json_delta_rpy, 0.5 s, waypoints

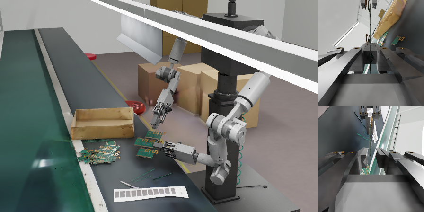R 355 12 175, 61 61 -51, 39 32 86, 18. L 384 132 110, 63 -77 0, -40 -33 -86, 2. Camera 934 1677 917, -32 -88 -34, -94 34 0

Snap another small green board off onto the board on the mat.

{"right": {"position": {"x": 9.8, "y": 5.9, "z": -11.1}, "rotation": {"roll": -0.7, "pitch": -0.2, "yaw": 0.1}, "grip": 0.27}, "left": {"position": {"x": -0.1, "y": 0.0, "z": 0.0}, "grip": 0.00}}
